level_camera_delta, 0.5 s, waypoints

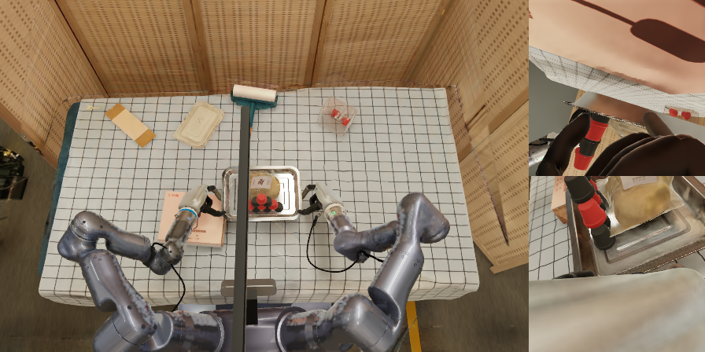R 123 1236 436, -79 62 -1, 23 30 93, 46, tips -1 92 124, -9 131 144, -23 81 103, -33 82 79, -50 83 72. L -125 1233 432, 88 46 11, -25 26 93, 46, tips 18 89 124, 37 126 142, 35 78 87, 45 82 71, 57 84 57. Camera 1322, 1 92 40, 100 -1 0

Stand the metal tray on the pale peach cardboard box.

R421499493500492501498t500500500i500500500 L428499478500493500498i500500500
